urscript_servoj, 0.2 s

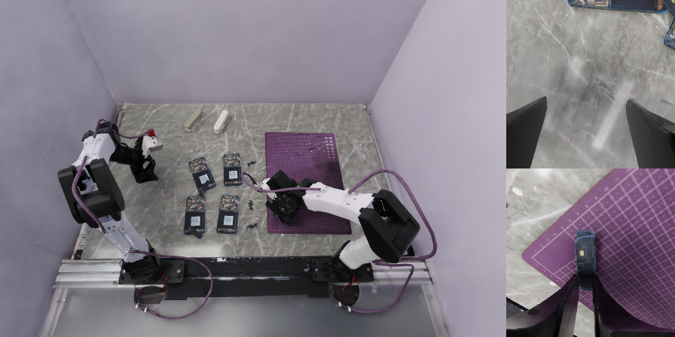R joints 45 85 43 -34 -2 -4, 178 -125 27, 17 22 -96, 76 -65 -1, 16. L joints 19 104 75 -59 43 84, 348 341 91, 27 -63 -73, -91 -41 1, 86. Camera -181 10 954, 52 -3 -85, -1 -100 3
servoj([0.7802, 1.4806, 0.7571, -0.5890, -0.0412, -0.0669]) # right
rq_move(209) # right
servoj([0.3381, 1.8112, 1.3108, -1.0263, 0.7455, 1.4632]) # left
rq_move(0) # left

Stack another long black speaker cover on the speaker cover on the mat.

servoj([0.7802, 1.4811, 0.7569, -0.5878, -0.0412, -0.0669]) # right
rq_move(170) # right
